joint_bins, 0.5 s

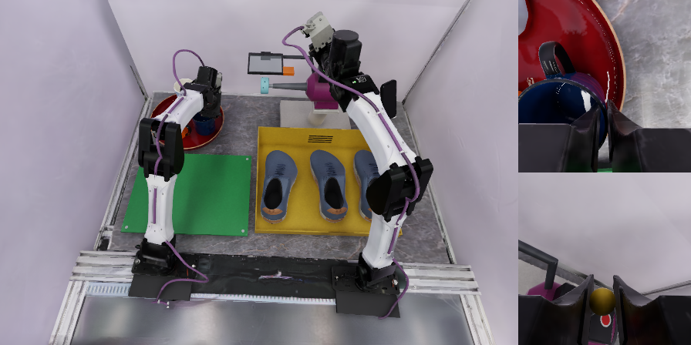R joints 21 113 119 -16 16 -36, 567 -143 380, 98 11 -17, 20 -76 61, 22. L joints -8 131 113 -37 -5 -5, 552 235 82, 57 -1 -82, -2 -100 -1, 7. Camera -165 19 903, 50 2 -86, 7 -100 2

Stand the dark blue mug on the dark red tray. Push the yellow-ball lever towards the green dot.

122 129 130 127 127 128 0 128 128 128 127 128 128 0
